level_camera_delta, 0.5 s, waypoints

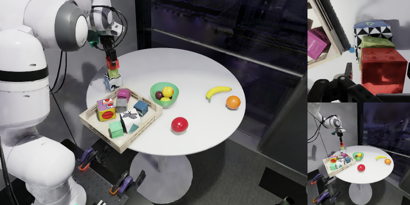R -226 602 922, 0 100 0, -46 0 89, 79. Camera 773, 0 70 71, 100 0 0

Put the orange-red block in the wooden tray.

R500499499500500500501
